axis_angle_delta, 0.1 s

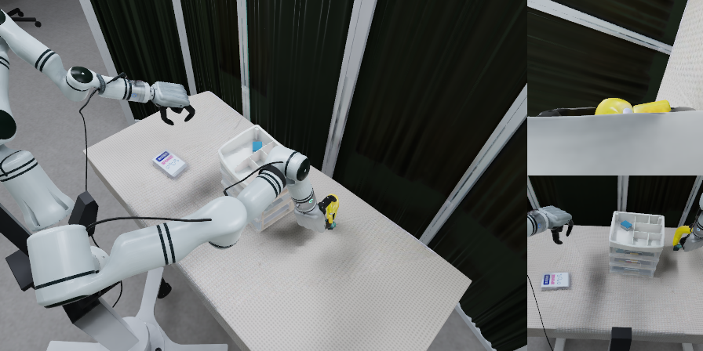R 607 -298 164, 96 -20 -18, -23 -28 -93, 30, tips -16 94 116, -34 120 141, -33 83 87, -45 85 69, -60 79 59. L 432 218 247, 0 -1 -100, 94 -34 0, 35, tips -11 93 120, 6 124 147, 14 81 85, 30 85 76, 47 83 69. Camera 79 -583 967, 43 48 -76, 75 -67 0

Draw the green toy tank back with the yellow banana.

right position: -0.9 -0.6 -0.1; rotation: -0.75 0.59 -0.31 0.8; gripper: 0.0; thumb: 0.0 0.0 0.0
left position: 0.0 0.0 0.0; rotation: 0.47 -0.51 0.73 0.1; gripper: 4.1; thumb: 0.0 0.0 0.0; index: 0.0 -0.1 0.0
